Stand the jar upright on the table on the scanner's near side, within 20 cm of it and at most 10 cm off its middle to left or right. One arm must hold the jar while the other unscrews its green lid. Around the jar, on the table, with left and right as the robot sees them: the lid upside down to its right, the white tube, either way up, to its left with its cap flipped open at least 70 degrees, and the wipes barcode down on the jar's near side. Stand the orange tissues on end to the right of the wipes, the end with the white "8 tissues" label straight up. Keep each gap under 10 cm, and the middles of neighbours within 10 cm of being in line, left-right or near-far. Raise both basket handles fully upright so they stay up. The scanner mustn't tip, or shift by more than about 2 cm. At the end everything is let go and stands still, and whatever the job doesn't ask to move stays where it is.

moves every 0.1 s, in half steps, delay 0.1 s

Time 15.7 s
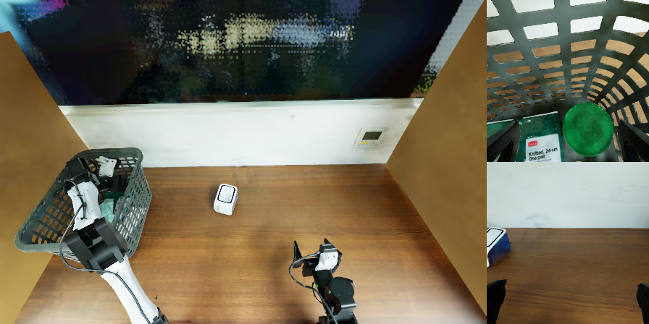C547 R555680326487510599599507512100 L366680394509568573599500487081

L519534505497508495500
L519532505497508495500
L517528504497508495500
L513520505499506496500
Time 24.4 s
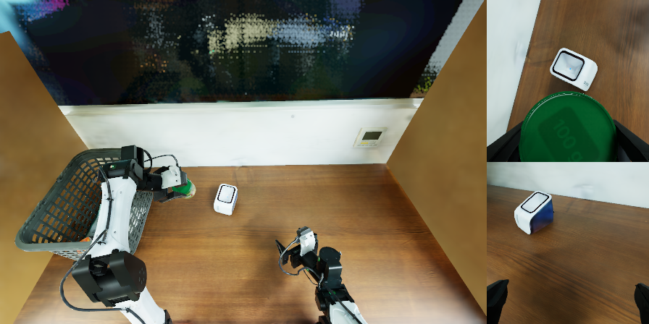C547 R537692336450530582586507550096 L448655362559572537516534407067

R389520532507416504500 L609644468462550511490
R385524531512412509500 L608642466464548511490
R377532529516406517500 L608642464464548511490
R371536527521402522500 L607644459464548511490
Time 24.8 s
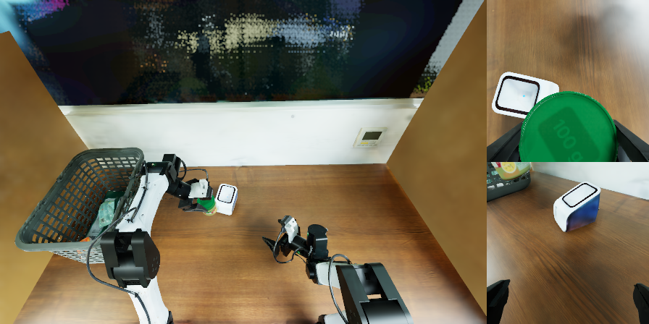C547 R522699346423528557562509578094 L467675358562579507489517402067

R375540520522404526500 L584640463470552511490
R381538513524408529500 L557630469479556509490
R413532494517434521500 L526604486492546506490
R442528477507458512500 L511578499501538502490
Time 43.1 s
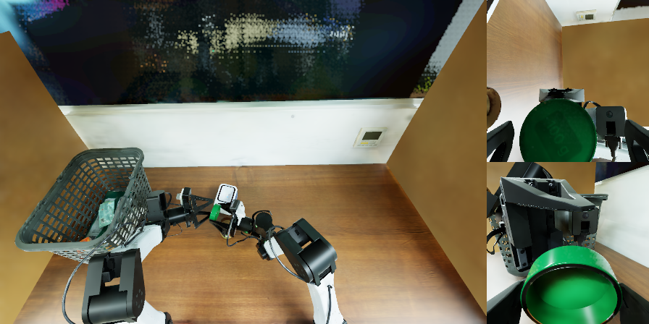C547 R472678352407486532532505595067 L468674355592514535516401499091

R565570595459574483490 L421430517518466527500
R563552594460574469490 L390388528536454546500
R562512580472566464490 L382364534549454560500
R559482560479550460490 L378372533547454568500
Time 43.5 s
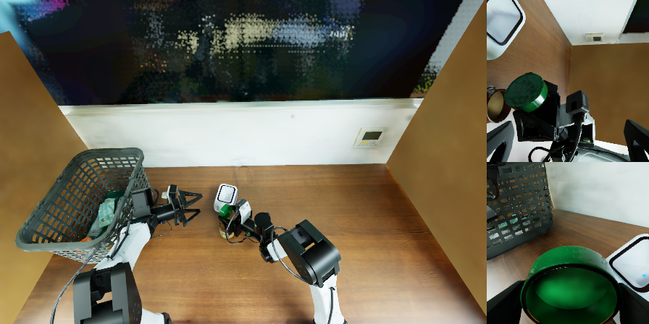C547 R480693363421513560561521576067 L456665356583525550526403505091

R554488547480538456490 L375388530540454570500
R553494534479524453490 L369396527531456572500
R554490532479516453490 L365396521524458574500
R557496521473508452490 L357404519518460575500
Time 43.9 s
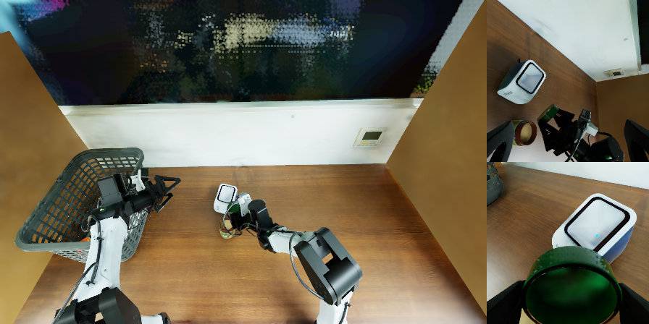C547 R488698367441549565579516559067 L436647360558539571553415502091

R562506516469504453490 L350418522510462575500
R560508507466498454490 L337450525496464571500
R552502507466494456490 L331468523489466569500
R544520490458490452490 L328496520480470563500
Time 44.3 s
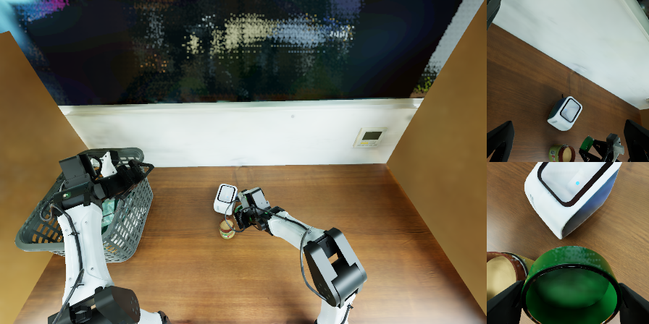C547 R497702364461579547583509555067 L413633363528552581576437515091

R539536475451486448490 L329514516473472557500
R533542461447480447490 L336546514467476547500
R524540453445476447490 L342566511463478538500
R513552464459478459490 L356588505461482531500
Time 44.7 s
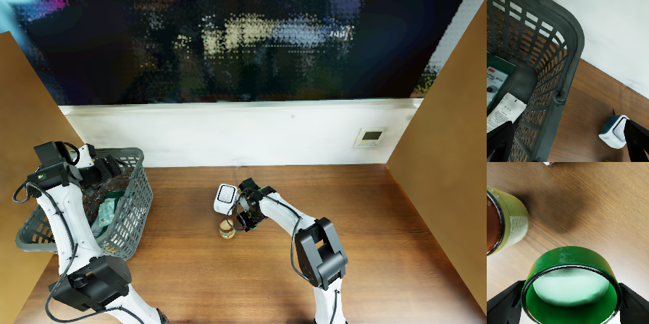C547 R506707355488599511581504558067 L386637366503569573584460535091

R502566476471480470490 L366598501462486527500
R502570490486486482490 L379610496461490523500
R504568499494492490490 L387618496462492521500
R503552503499494496490 L400626497461496523500
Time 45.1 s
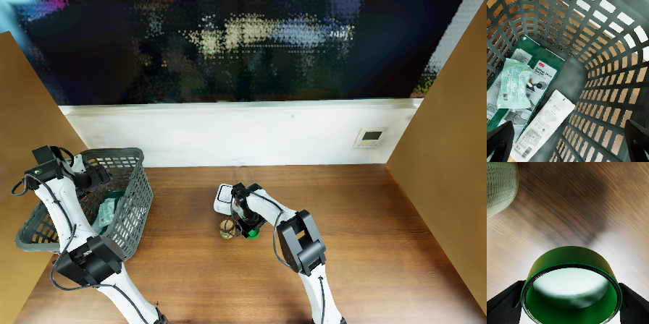C547 R506716350503600494577501564067 L366655367490582556584476549091

R508548494495496497490 L406630495461500525500
R509542490493496496490 L410632496466502528500
R509538490493496496490 L411634494469502531500
R508532492495496497490 L438628482472500522500
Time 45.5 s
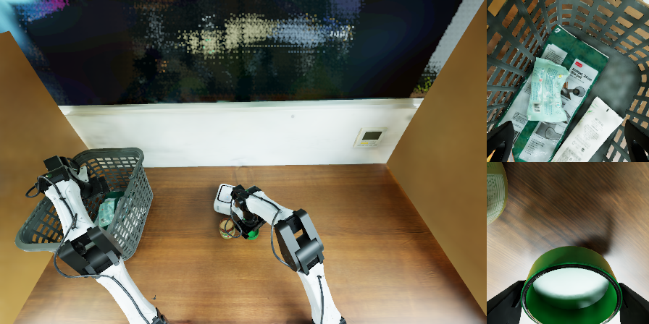C547 R506720351503600495577500564067 L351675369480588543585494552091

R508528492495496497490 L463620476476500514500
R508526492495496497490 L483590479482500508500
R508524492495496497490 L495558480486500505500
R508524492495496497490 L495520488495500505500
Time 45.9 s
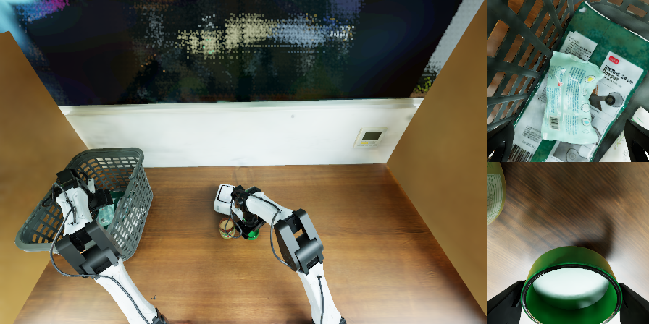C547 R506720351503600496576500565067 L345693368475590534585504552091

R508524492495496497490 L499508489495500503500
R508520494495498497490 L498500491
R505512497 L498500491
R502504499 L498500491
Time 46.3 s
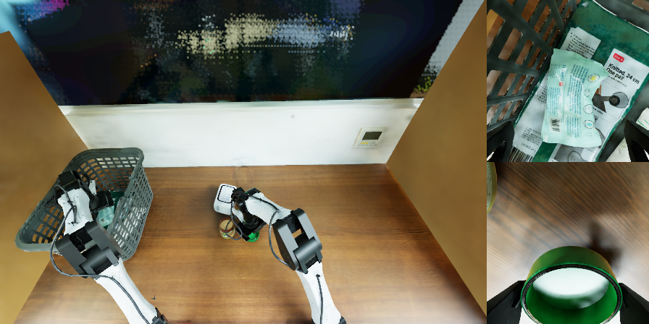C547 R507723350505600493575501566067 L345695368474591534585505552091

L498500491
L498498491
L499496496
L499492498
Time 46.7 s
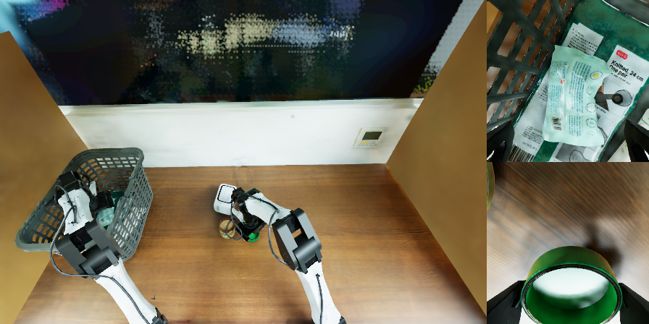C547 R507723350505600493575501566067 L345696367474591532585506552091

L500490500
L500488500
L500488500
L500488500
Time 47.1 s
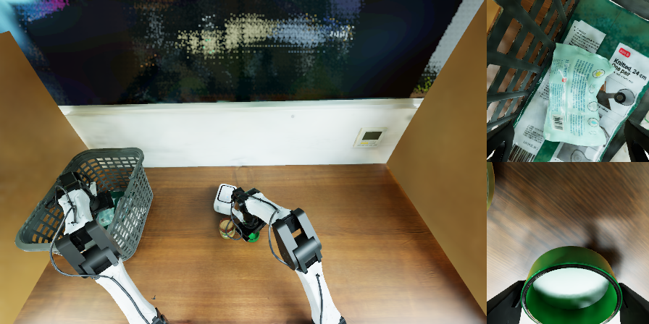C547 R507723350505600493575501566067 L345697366474591531585507552091

L500490502
L500494502
hold
hold
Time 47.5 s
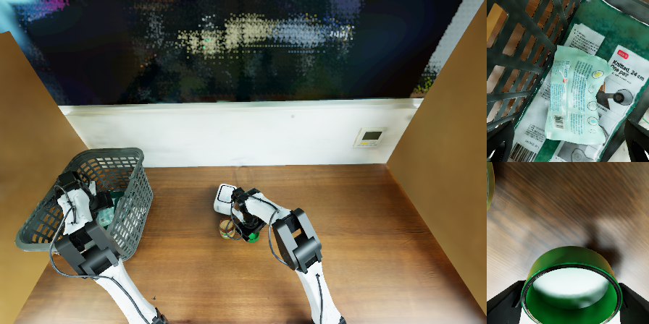C547 R507723350505600493575501566067 L345695366473591532585507552091

hold
R502500500500500500517 L500516500501502496500
R502500500500500500517 L502530500500504494500
R500500500500500500512 L502546499499506489500
L506556501497506487500
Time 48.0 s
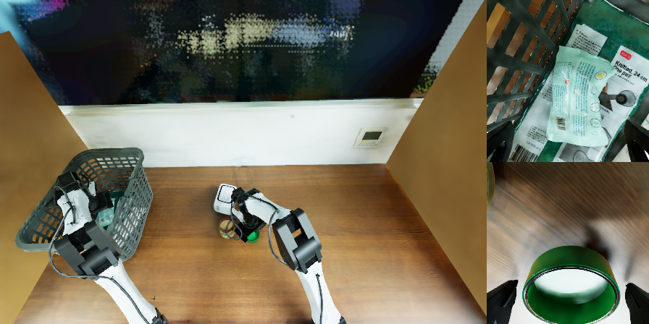C547 R507723350505600493575501566082 L344696366473591532585507552091

R500488500 L507568504497506487500
R500478500 L509580504497506489500
R499448504 L512590501495506488500
R497420503 L515588498493504488500
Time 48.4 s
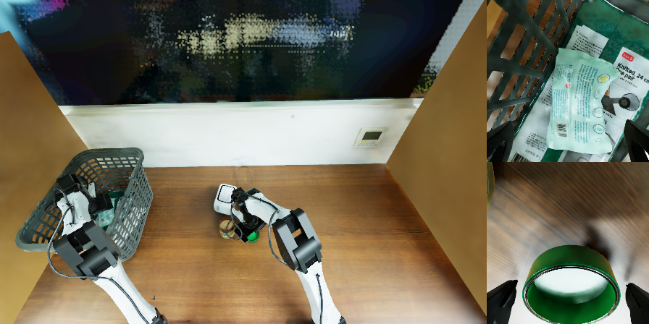C547 R507723349506599492575501566082 L343699367474590535586506550091

R489392518509500506500 L513578497493502488500
R480372528514500510500 L511574499495502488500
R480392528516500510500 L511570499495502488500
R480422528517500513500 L511568497493502488500
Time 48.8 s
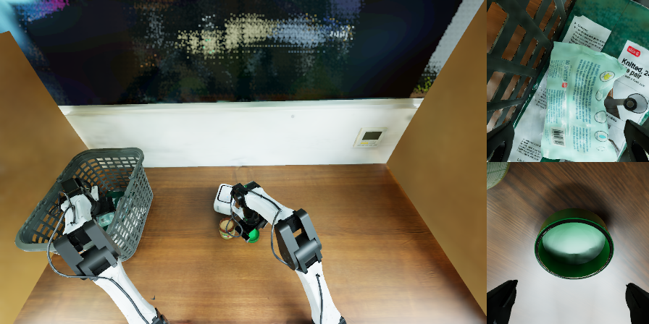C547 R509713347509599487575502566082 L343704366474590535587505550091

R487448519514500510500 L511564499493502488500
R490456514513500507500 L511564499494502490500
R490456514513500507500 L511562499494502490500
R490456516512500509500 L511560497493502488500
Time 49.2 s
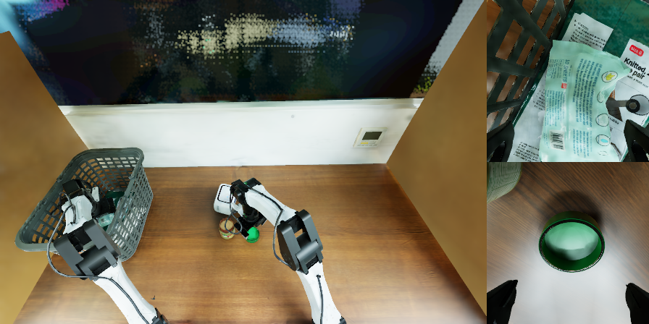C547 R508710349508599489575501566082 L343705366475590535587505550091

R490460514510500509500 L511552499492502490500
R491470510507500506500 L511550499494502490500
R495488503 L511550499494502490500
L509544498494502490500
